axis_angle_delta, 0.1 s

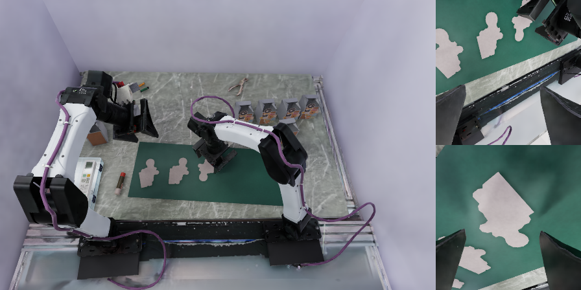R 269 -32 39, 10 -10 -99, -75 -66 -1, 85. L 283 176 229, 21 -57 -79, -16 -82 55, 87. Camera -160 24 952, 48 -9 -87, -8 -100 6

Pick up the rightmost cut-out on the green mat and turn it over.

right position: 0.0 0.0 -1.2; rotation: -0.10 -0.19 0.98 0.3
left position: 0.0 0.0 0.0; rotation: -0.62 -0.75 -0.23 0.1; gripper: 8.8
